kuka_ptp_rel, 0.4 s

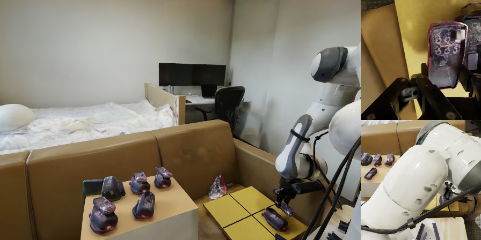R joints -57 56 4 -124 -22 178 -16, 333 -340 135, 5 6 -100, 26 96 7, 43. Camera 1 467 776, 81 -52 -28, -54 -84 0

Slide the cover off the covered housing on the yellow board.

PTP_REL {A1 1.80, A2 3.47, A3 -1.80, A4 2.57, A5 0.29, A6 2.14, A7 -0.51}
GRIP(2.5)
